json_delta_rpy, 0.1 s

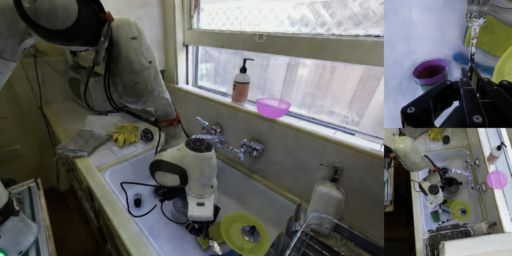R 461 -276 -39, 4 -9 -100, 100 -2 4, 11. Camera 173 -534 559, 58 67 -47, 76 -65 1

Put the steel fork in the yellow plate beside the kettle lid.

{"arm": {"position": {"x": 19.5, "y": -11.7, "z": -4.8}, "rotation": {"roll": -0.7, "pitch": 0.9, "yaw": -3.1}, "grip": 0.00}}
